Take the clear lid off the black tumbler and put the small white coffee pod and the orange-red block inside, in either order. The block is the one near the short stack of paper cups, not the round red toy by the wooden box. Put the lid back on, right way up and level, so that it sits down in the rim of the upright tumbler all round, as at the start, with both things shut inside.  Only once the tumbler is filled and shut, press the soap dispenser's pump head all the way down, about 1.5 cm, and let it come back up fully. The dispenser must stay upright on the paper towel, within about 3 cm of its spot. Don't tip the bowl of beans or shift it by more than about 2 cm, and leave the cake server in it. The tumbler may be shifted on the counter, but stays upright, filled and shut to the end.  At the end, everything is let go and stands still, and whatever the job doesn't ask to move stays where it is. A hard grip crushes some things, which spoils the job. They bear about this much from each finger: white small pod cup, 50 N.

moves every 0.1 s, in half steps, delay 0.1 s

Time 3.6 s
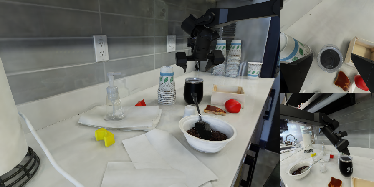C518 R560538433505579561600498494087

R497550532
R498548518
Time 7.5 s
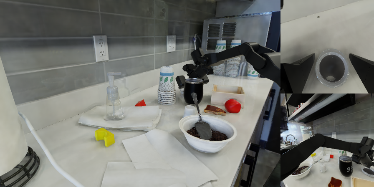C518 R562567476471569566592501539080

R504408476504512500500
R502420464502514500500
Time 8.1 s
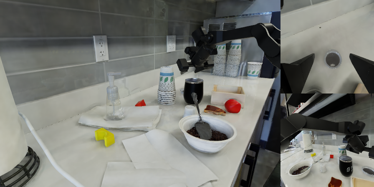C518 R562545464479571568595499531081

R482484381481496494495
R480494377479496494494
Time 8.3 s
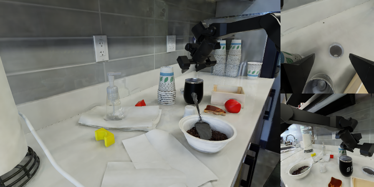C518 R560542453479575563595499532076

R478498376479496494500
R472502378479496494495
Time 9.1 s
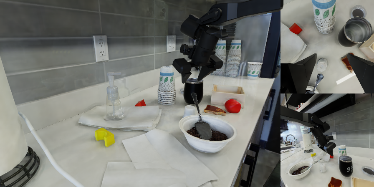C518 R548543405485590540593499538071

R483530445492498497500
R491548469
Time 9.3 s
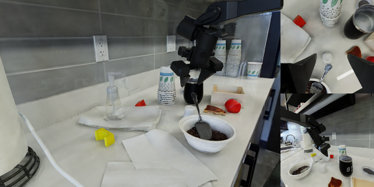C518 R546545398486592537592499538071

R492558483
R497558494498500498493
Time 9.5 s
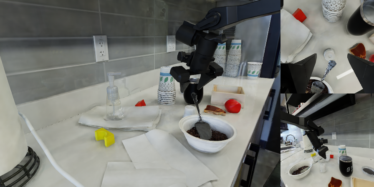C518 R545550395486592536592499539071

R500550496498500500493
R500526500
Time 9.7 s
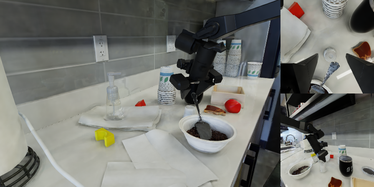C518 R545555395487593535592499539063

R500510500
hold
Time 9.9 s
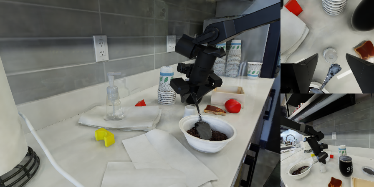C518 R545558395486593535592499539064

hold
hold
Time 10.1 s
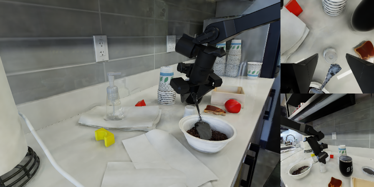C518 R545557395486593535592499538064

R498522498
R500544496
R500548498500500498490
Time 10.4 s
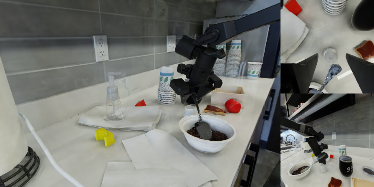C518 R545560395486593535592499538064

R500540498500500498490
R500518500
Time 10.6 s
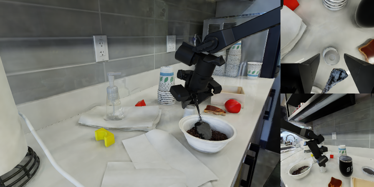C518 R545564394487593535592499538053

R500506500
R500500500500500500473
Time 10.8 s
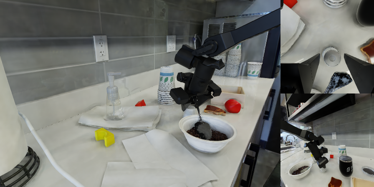C518 R545566394487593535592499538054

R500500500500500500474
R500500500500500500488
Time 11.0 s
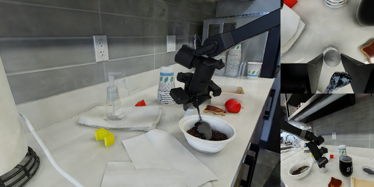C518 R545566394487593535592499538035

hold
hold
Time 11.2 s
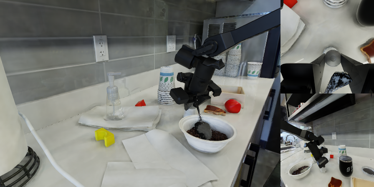C518 R545566394487593535592499538031

hold
R499478512
R501456526
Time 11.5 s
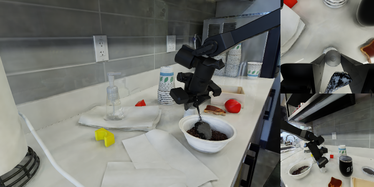C518 R545566395487593535592499538031

R502436540
R505432546
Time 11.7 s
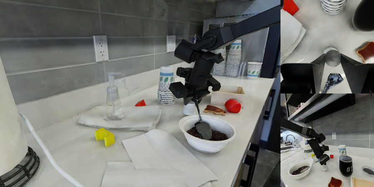C518 R545560398487593535593499538031

R515418547502500502500
R525408546506500503500
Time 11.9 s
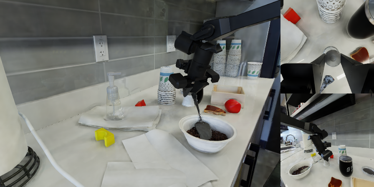C518 R545553403487592536593499538031

R533408553508500503500
R536412557508500501500
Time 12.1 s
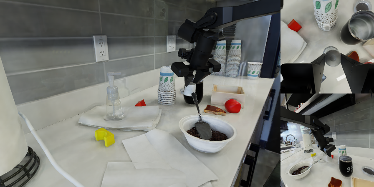C518 R548544408485591538593499537031

R534434561506500501500
R532454561506500503500
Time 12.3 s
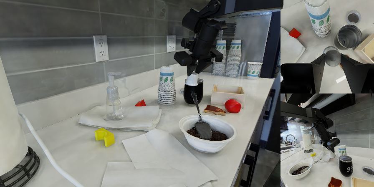C518 R552535414485590541593499537031

R531478569506500503500
R532494575506500503500
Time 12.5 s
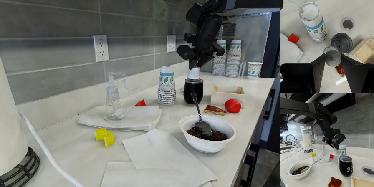C518 R556531422483589543593500537031

R526504562
R516508545504498502500
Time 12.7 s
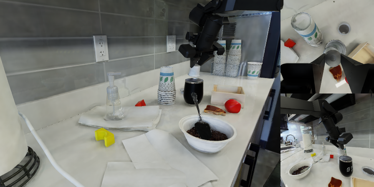C518 R558532428483588544593500537031

R506504521
R503502508
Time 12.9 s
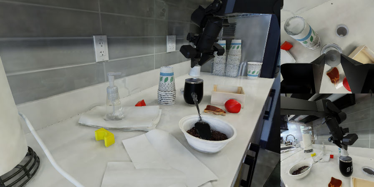C518 R560532431482588545593500537031

hold
hold
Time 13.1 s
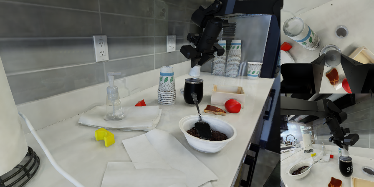C518 R560532432482587545593500538031

hold
R497520506496500498500
R497540510490502497500
R495546511490502497500
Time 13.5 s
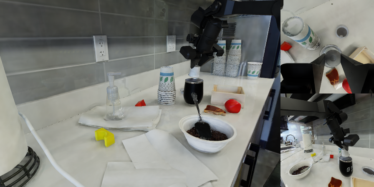C518 R559535433483588544593500538031

R499546508492500497500
R498540504496500496500
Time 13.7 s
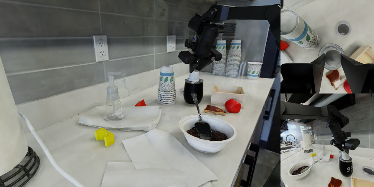C518 R559539433484590540593500537031

R500540504496500496500
R498540504494500499500
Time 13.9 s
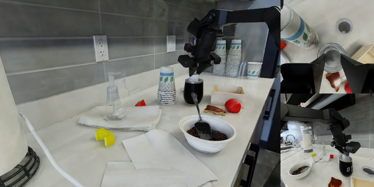C518 R559544434485591539593500537031

R499538506494500499500
R500536504
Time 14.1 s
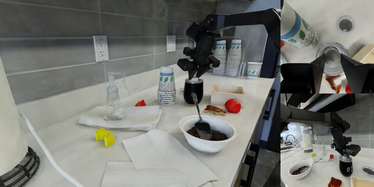C518 R559547434485592537593500537031

R500534504496500498500
R500520502
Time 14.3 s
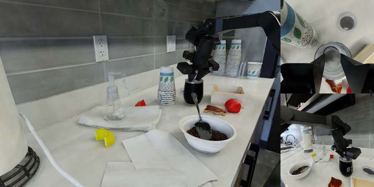C518 R559551434486592535593500537031

R498506500
R500500500500500500510
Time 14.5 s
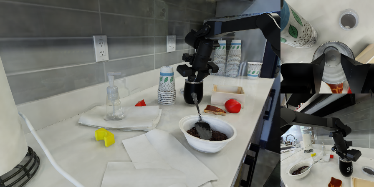C518 R559553434486593534593500537031

R500498500500500500510
R500500502500500500506
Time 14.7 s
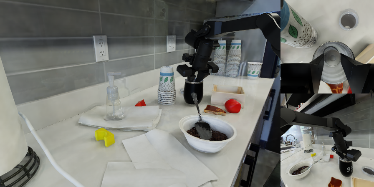C518 R559553434486593534593500537038

hold
hold
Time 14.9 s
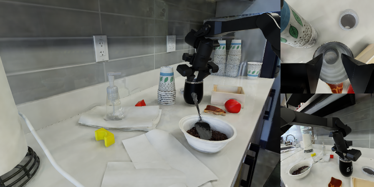C518 R559553434486593534593500537041

hold
hold
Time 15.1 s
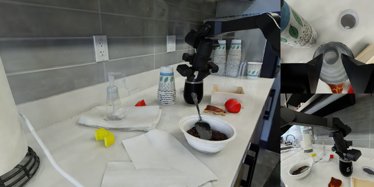C518 R559553434486593534593500537041

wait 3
R502474496502500500500
R503446492506500501500
R499438490506498501500
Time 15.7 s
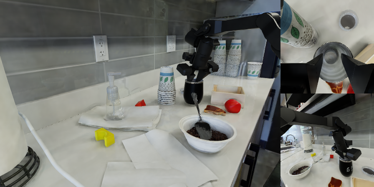C518 R559550434486593535593500537041

R491444489506498501500
R468456479508492503500
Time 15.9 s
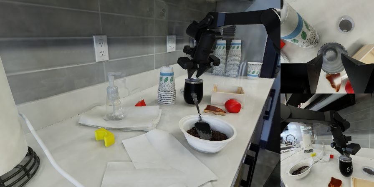C518 R558544433485592537593500538041

R447462469511486505500
R424474461511482505500
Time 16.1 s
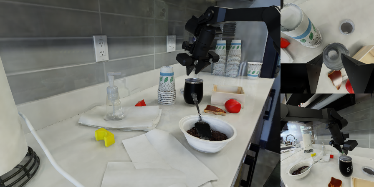C518 R555540431483590539591500541041

R411480459511482505500
R397502454511482505506
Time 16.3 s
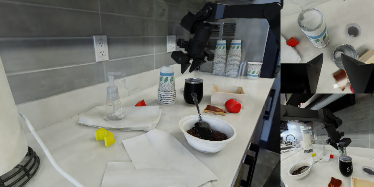C518 R547537427478588541588500547041

R389520451511480505507
R385540457509480505512
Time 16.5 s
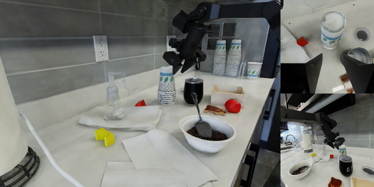C518 R536538422474587543585499553045

R386548465507480505507
R386552481507480505511
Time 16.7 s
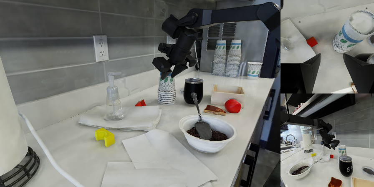C518 R524542418469585543581499559053

R384558489507476505506
R402556502507478505509
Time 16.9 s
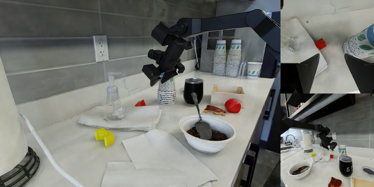C518 R513548416465583543576499565060

R423556510504482504500
R455548516502492502505
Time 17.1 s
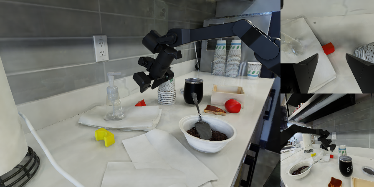C518 R503554416460582541571500570065

R478542516
R493522509
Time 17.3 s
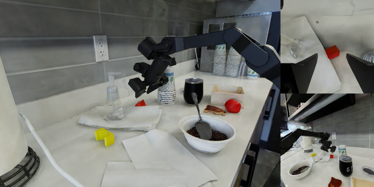C518 R499560418459582540569499572067

R498508502
hold
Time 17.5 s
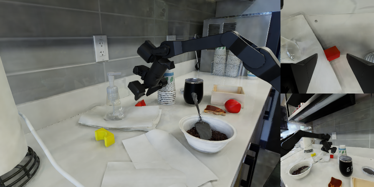C518 R499561418459582540569499572067

hold
hold
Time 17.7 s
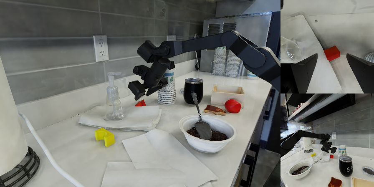C518 R499561418459582540569499572067

R495520511502494502500
R490546519502490504500
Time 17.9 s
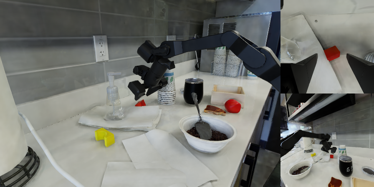C518 R499562418458581541569499572067

R496552517502494504500
R501550506
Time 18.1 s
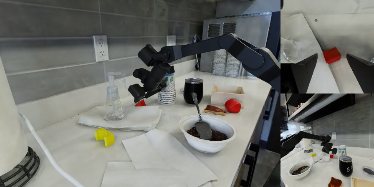C518 R498567420456580540567500575067

R498526500
R498506500
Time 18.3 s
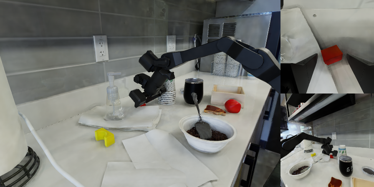C518 R498571420455580539566500575067

R500498500500500500495
R500498500500500500495
